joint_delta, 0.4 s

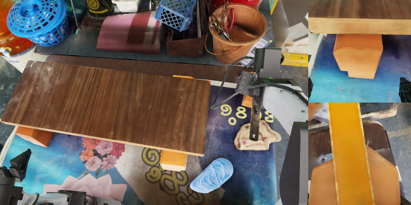R joints 4 107 63 -15 8 14, 441 -224 42, 52 -11 -85, -21 -98 0, 66. L joints 97 89 49 -60 56 103, 115 452 108, 84 -2 -55, -2 -100 0, 93. Camera 49 -32 738, 38 16 -91, 17 -98 -10

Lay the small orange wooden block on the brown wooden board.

R497468482493502496459 L500500500500500500501
